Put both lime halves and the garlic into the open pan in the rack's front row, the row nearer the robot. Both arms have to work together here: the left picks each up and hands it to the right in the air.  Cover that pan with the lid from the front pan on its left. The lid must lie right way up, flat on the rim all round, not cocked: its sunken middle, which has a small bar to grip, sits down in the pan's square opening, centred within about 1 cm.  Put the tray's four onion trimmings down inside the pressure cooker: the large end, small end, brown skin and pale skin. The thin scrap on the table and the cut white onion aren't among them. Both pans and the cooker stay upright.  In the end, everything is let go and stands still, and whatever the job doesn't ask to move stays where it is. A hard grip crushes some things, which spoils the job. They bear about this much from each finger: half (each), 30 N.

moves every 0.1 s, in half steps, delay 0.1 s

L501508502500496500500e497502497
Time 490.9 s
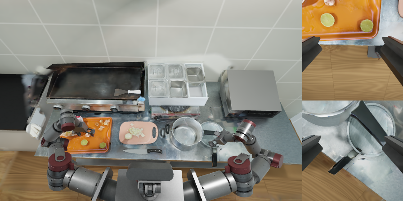C557 R608790358498594534576479562082e655749317 L378791363500600502600501498083e338745336

L502526509502484499500e494510487
L498552515502468499500e486518472
L490578519503458500500e479522458
L476598521507452505500e471524446
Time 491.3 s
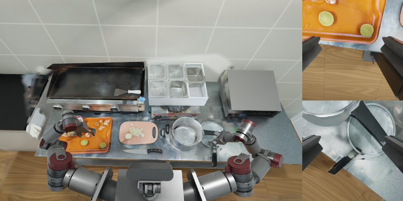C557 R608790358498594534576479562082e655749318 L377801366500600504598499520083e336748331

L458610521511448506500e467522436
L444614518514452509500e465518430
L434612510515460511500e466510431
L430602503516468512500e469504434
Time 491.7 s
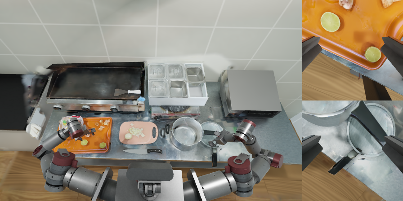C557 R608790358498594534576479562082e655749318 L367823371492599513584500554083e329751319

L432588493513476512500e473498442
L447572488511486509500e478496450
L463554488508494506500e483494462
L481532490505498503500e489496475
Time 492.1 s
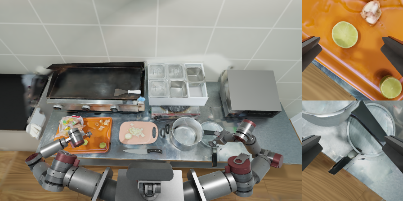C557 R608790358498594534576479562082e655749318 L355838370483597519576500565083e325750309

L495512494e495500488
L502504499
L504502502
L505500503
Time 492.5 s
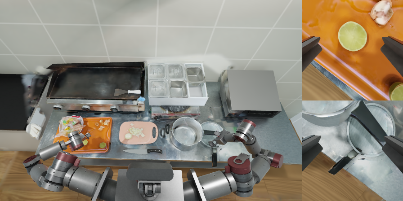C557 R608790358498594534576479562082e655749318 L353840368482596520576501566083e323750307

L507500505
L507500505
L504500502
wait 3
L500500500500500500495
L500500500500500500495
L500500500500500500490
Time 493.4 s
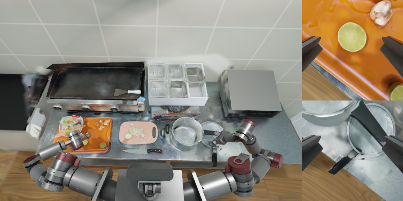C557 R608790358498594534576479562082e655749318 L353839369482596520576501565079e323750307

L500500500500500500490
L500500500500500500490
L500500500500500500494
hold
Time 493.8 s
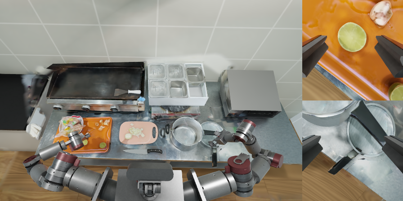C557 R608790358498594534576479562082e655749318 L353839369482596520576501565067e323750307

hold
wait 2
L500510503
L498520504
L498526504
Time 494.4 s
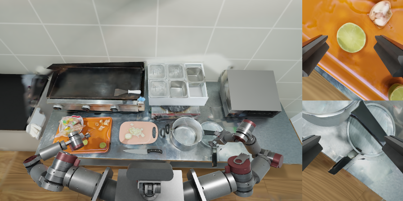C557 R608790358498594534576479562082e655749318 L353841370482596521576500565067e324751307

L495526504
L497526503
L498526504
L498526504
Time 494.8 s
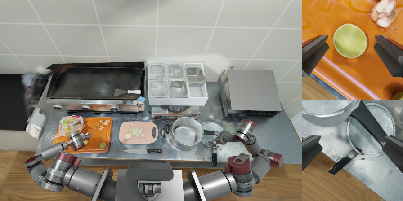C557 R608790358498594534576479562082e655749318 L352846371482596521576500565067e325752306

L497526503
L498516501500500500495
L500506500500500500495
L500500500500500500490
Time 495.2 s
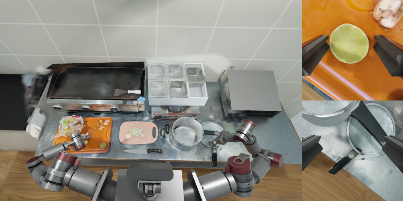C557 R608790358498594534576479562082e655749318 L352850371482596521576500565063e326753306

L500500500500500500490
L500500500500500500490
L499500498500500500490
L500500500500500500490
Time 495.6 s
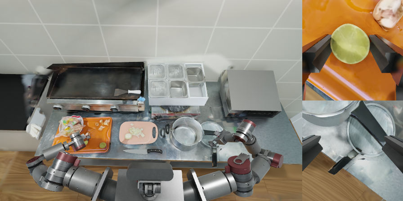C557 R608790358498594534576479562082e655749318 L352850371482596521576500565050e326753306

L500500500500500500491
L503476497500500500493
L503450495500500500495
L502440496501500502495
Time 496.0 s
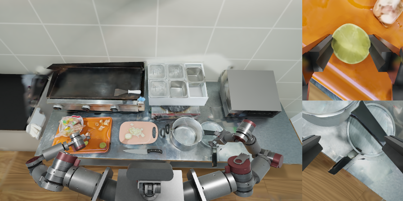C557 R608790358498594534576479562082e655749318 L353846369482596520576501565048e325752306

L503440495501500502505
L503464497
L500488503
hold
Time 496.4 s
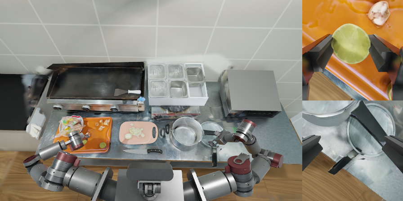C557 R608790358498594534576479562082e655749318 L354838369482596521576501565048e323750307

hold
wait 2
L515500511502498496500e505506503
L557496541509492486500e520524517
L617484581519486473500e546546537
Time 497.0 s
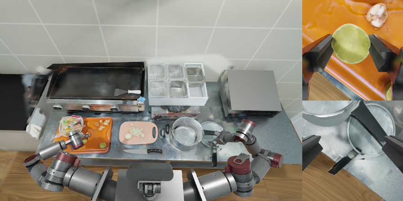C557 R608790358498594534576479562082e655749318 L357837372484596522574496567048e327753310

L674462619525484462500e573562559
L722432641529482451500e601564579
L758396649529482445500e624552596
L779356639528486441500e643532606
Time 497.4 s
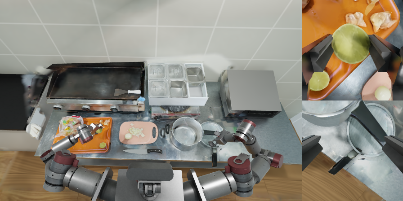C557 R608790358498594534576479562082e655749318 L399826399510591540556462574048e343762322

L673400579516496464500e589514562
L673384561515500466500e594498561
L720336565519496454500e625484576
L659376541515502468500e590484551
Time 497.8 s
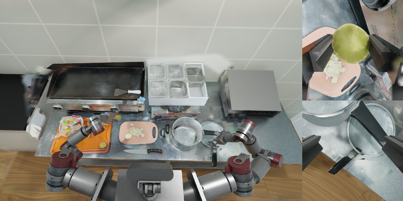C557 R608790358498594534576479562082e655749318 L441799416534578552536438569048e364764337

L640380520510504472500e584476544
L658358513509502468500e599464546
L656352502512506471500e595460542
L594408495507504483500e558472524
